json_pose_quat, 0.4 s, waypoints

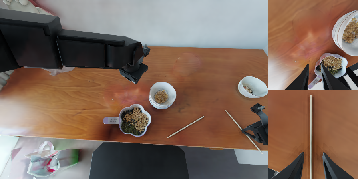R 317 -470 23, 24 9 -97, 40 -92 1, 35. L 499 26 145, -1 -9 -100, -59 -80 8, 23. Base. Camera 216 24 567, 49 0 -87, -1 -100 0
{"right": {"position": [0.317, -0.470, 0.023], "rotation": [0.021, -0.970, -0.202, -0.130], "gripper": 0.035}, "left": {"position": [0.499, 0.026, 0.145], "rotation": [0.043, 0.949, -0.313, 0.009], "gripper": 0.023}, "base": [0.000, 0.000, 0.000]}

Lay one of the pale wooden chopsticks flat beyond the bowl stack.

{"right": {"position": [0.317, -0.471, 0.018], "rotation": [0.021, -0.971, -0.202, -0.130], "gripper": 0.036}, "left": {"position": [0.500, 0.102, 0.160], "rotation": [0.023, 0.965, -0.257, 0.046], "gripper": 0.024}}
